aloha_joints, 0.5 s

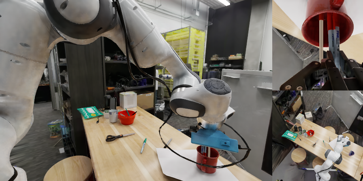R joints -41 24 6 -113 53 153 -90, 592 -370 120, 55 8 -83, -15 99 0, 17. Camera -38 -409 460, 82 54 -19, 55 -84 0
[-0.718, 0.411, 0.111, -1.969, 0.920, 2.666, -1.563, 0.20]

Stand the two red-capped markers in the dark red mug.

[-0.728, 0.413, 0.123, -1.971, 0.920, 2.669, -1.567, 0.43]
